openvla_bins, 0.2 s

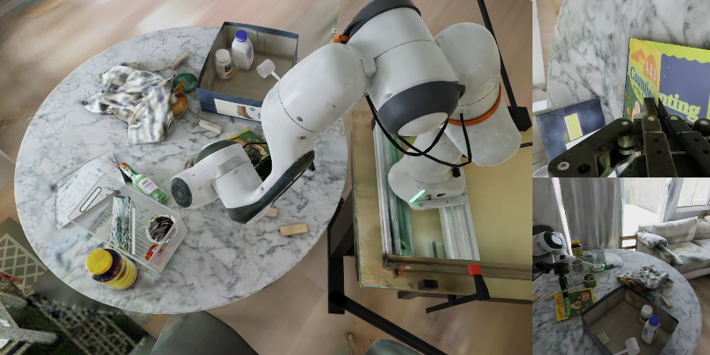R -19 -42 1050, 47 -22 85, -39 82 42, 4. Camera 992, 0 -45 -89

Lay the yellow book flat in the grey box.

128 128 126 128 128 128 0
